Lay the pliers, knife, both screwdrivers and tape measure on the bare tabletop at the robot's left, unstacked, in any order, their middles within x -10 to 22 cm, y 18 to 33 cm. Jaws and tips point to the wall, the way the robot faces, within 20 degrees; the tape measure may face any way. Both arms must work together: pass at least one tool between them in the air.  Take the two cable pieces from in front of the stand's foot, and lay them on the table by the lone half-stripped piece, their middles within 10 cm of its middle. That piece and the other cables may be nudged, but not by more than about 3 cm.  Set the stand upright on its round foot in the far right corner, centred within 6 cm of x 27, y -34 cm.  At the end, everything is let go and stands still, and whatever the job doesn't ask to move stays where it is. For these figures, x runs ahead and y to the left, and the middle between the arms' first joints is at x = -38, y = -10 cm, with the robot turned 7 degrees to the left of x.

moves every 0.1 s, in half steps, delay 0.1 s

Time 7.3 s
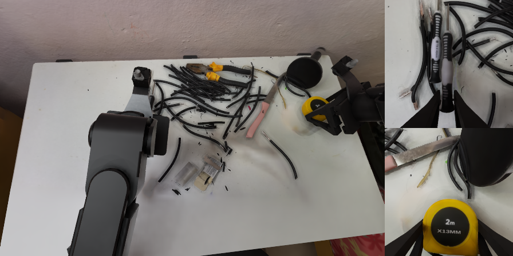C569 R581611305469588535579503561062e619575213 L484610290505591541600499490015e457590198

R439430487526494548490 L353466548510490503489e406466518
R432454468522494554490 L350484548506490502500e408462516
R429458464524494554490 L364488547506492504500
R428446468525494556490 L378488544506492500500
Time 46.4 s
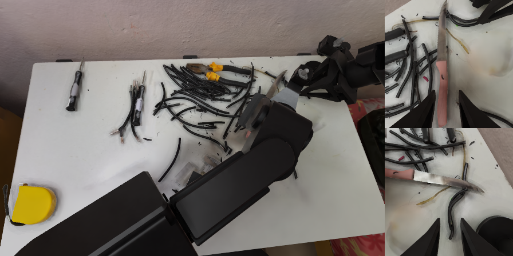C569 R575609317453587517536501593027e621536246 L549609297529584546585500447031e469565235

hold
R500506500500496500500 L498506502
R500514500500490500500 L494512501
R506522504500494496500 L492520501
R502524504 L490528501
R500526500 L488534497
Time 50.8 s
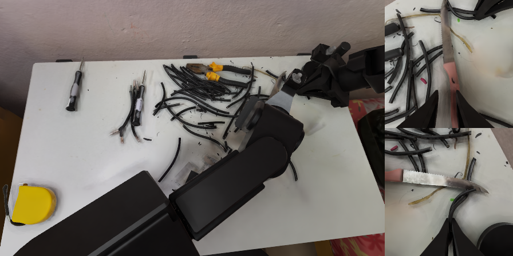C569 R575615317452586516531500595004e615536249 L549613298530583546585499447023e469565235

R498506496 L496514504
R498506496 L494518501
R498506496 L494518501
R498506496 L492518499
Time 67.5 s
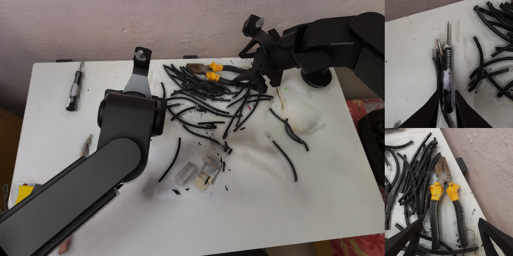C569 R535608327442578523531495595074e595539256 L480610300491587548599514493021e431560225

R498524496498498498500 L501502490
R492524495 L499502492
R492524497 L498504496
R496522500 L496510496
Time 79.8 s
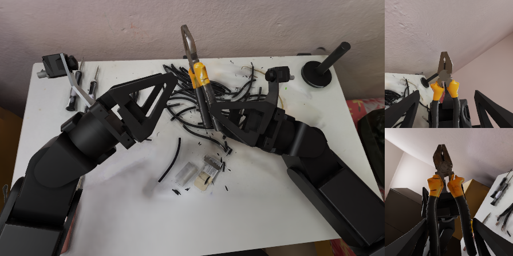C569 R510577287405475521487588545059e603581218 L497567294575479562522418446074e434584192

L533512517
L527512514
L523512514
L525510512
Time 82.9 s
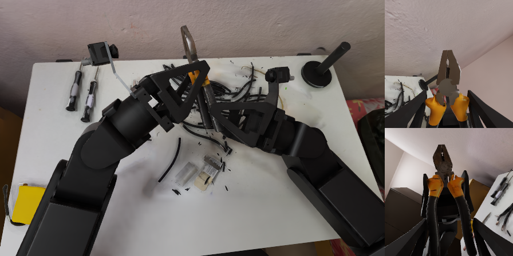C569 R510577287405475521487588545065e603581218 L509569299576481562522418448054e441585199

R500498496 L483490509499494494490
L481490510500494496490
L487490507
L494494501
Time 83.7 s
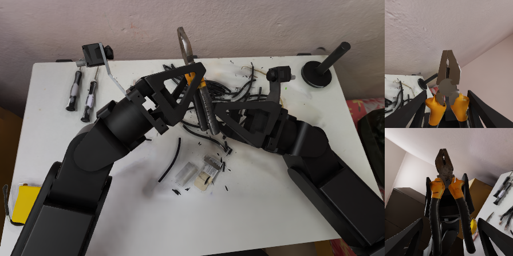C569 R512576286406473519484588544073e604581218 L504568298576480562521417448054e438585197

R583498545500506494500 L420522477488498525490
R579498541500504496500 L419532483476496548490
R567498536e518492500 L413522481481498557490
R559500535500506496500e510498497 L421522481481500555490
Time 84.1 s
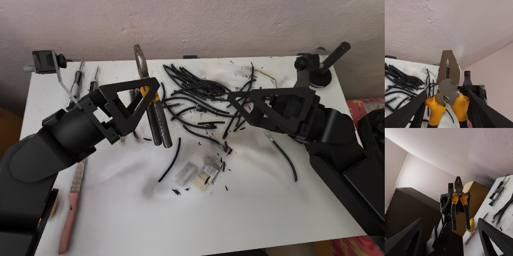C569 R524574291405473518484588545073e609578219 L487576295575506566541418460054e425579191

R538498525500506500500 L427528488477500554490e440450497
R517506511 L428522492479502554490e447448510
R509504509 L424512500482500553490
R509504507 L420518497479500554490
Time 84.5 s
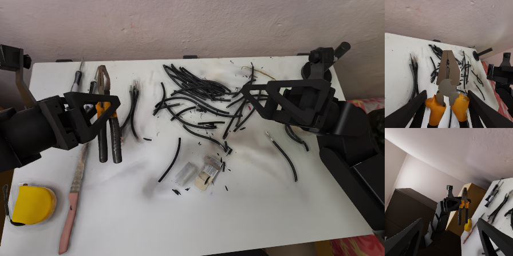C569 R529574294405474519485588545073e610578219 L470586292564547561571434476054e413570189

R509502507e491510491 L418524497479500554490
R509504509e489512489 L420526495477500554490
R503500506 L418530497475500554490
R490510495 L412532501475498554490
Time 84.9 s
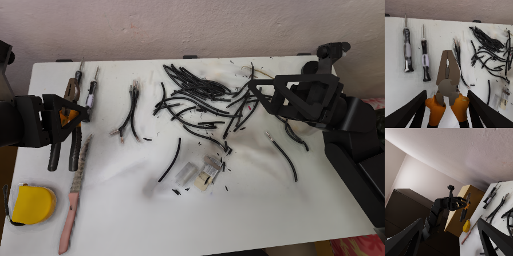C569 R532573296406474521486587547073e610578218 L453594290539578550592463485054e405559194

R495508494 L412538501475494554490
R498508496 L418538499476494552490
R498506496 L446540501483496531490
Re487512491 L463542505493496511490
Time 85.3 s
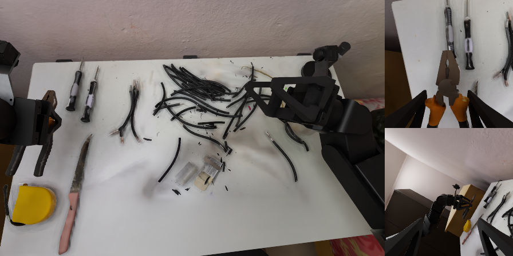C569 R531574296406474521486588546073e609579218 L439602289507593536599496490054e403552200

Re487512491 L476542502498496504490
R502494502 L486542497
L494538496
L501540492
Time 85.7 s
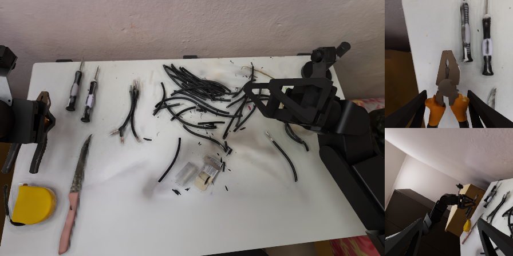C569 R530574295406474520486588545073e607580217 L434606290504593536600499492054e404552201

L499538492
L497534492
L495534492
Re489510493 L497536492
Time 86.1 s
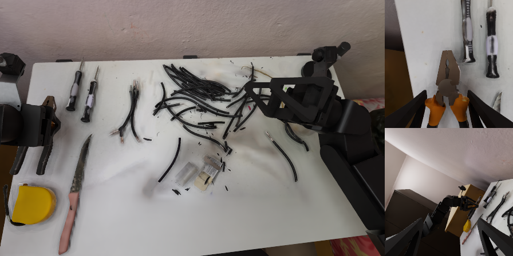C569 R531574296406474521486588545073e607580217 L435611290504593536600499492054e405553201

Re489510491 L497528492
R496494500 L499520492
R494498498 L499514492496500502515
R496500498 L497512494496500502515
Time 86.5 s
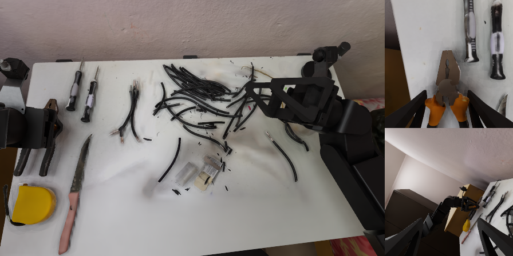C569 R531575296406475521486588545073e606581216 L435613290504593536600499492054e405554201

L497512494496500502514
L497512494
L500508496
L502506496
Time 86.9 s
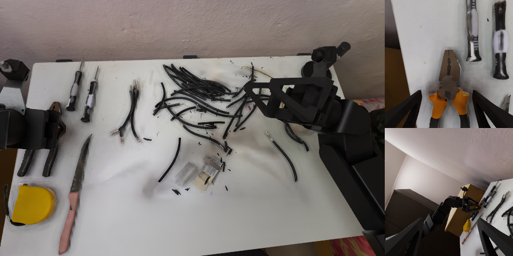C569 R530574296406474521486588545073e606581216 L434614290503594535600499492068e405554201

L500504496
hold
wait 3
L498486502
L495470508
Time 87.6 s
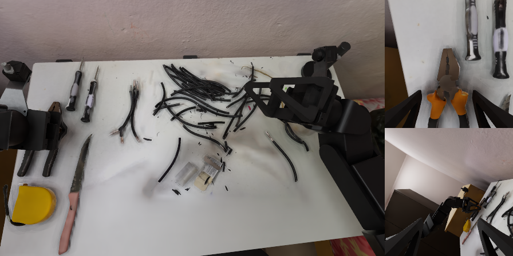C569 R531574296406474521486588545073e606581216 L435615289504594534600499492068e405554201

L499440508
L501416506506500500500
L503392506510504499500
L503386506512502499500
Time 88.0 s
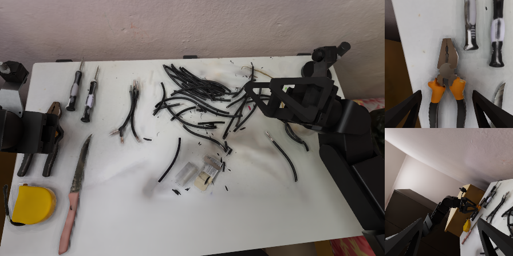C569 R531574296406474521486588545073e606581216 L435610286503596529600500492068e404552201

L501404506512502499500
L507424507510504499500
L505448508508502499500
L503460514508502499500
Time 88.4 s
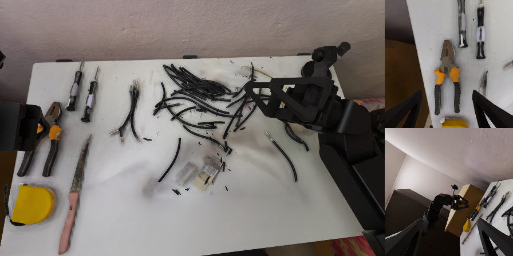C569 R531574296406474521486588545073e606581216 L435598284503595531600500492068e401549199

L499468514508500499500
L499468514508500499500
L499470514506500499500
L499470514506500499500
L497476512506500500500
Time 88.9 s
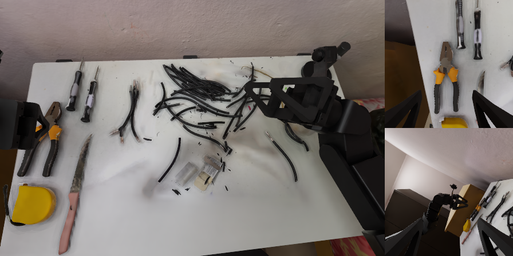C569 R531574296406474521486588545073e606581216 L435596285503595532600499492068e400548199

L500486504
L500496500
hold
hold
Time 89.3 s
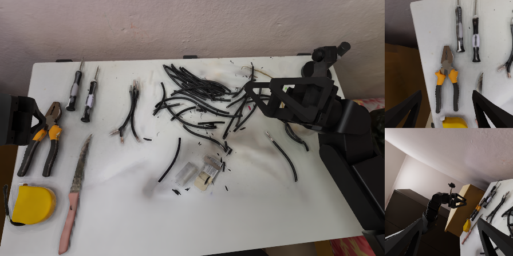C569 R531574296406474521486588545073e606581216 L435594286503594534600500492068e400547199

hold
hold
hold
hold
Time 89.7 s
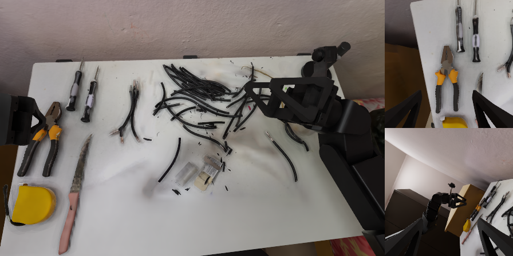C569 R531574296406474521486588545073e606581216 L435594286503594534600500492068e400547199

hold
hold
hold
hold
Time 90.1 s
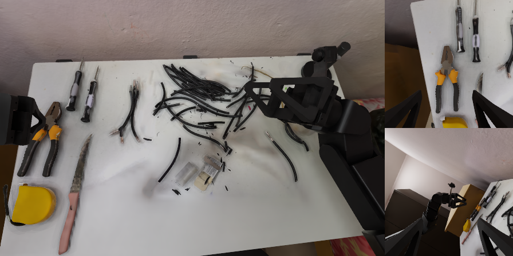C569 R531574296406474521486588545073e606581216 L435594286503594534600500492068e400547199

hold
hold
hold
hold
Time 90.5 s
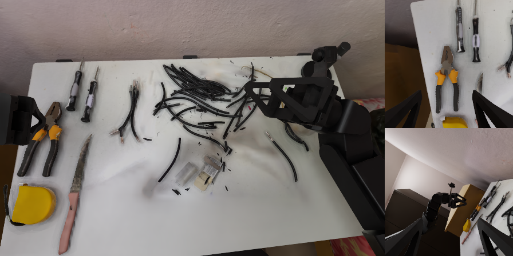C569 R531574296406474521486588545073e606581216 L435594286503594534600500492068e400547199

done
